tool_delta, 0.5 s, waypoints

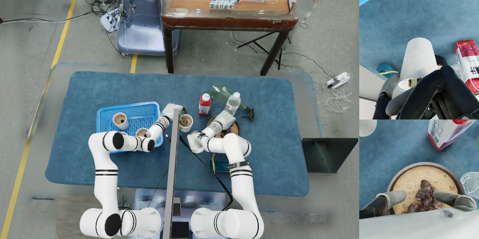R 190 1198 463, -19 97 13, 62 2 78, 43, tips -6 95 123, -19 128 150, -21 81 87, -36 80 73, -52 81 66. L -2 1157 465, 59 79 -17, 28 0 96, 70, tips 4 79 136, 17 139 148, 23 71 93, 31 80 72, 46 87 62. Camera 1314, -1 93 38, 100 2 0

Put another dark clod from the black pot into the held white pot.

R490515538496489508510i500501500 L507498494500500500475t500499501i500500500
